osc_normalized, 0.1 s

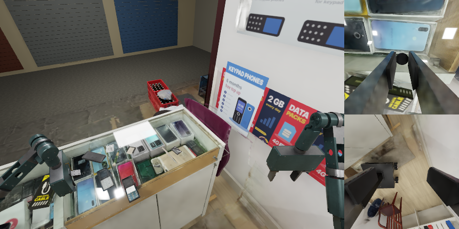R 469 -430 102, -2 -2 -100, -1 -100 2, 80. L 467 424 24, 1 0 -100, -86 -51 -1, 18. Base. Camera 103 -2 688, 80 0 -60, 0 -100 0

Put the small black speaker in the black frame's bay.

[0.000, 0.000, 0.000, 0.000, 0.000, 0.000, -1.00, 0.005, -0.052, 0.062, 0.000, 0.000, 0.000, 0.72, 0.000, 0.000, 0.000]
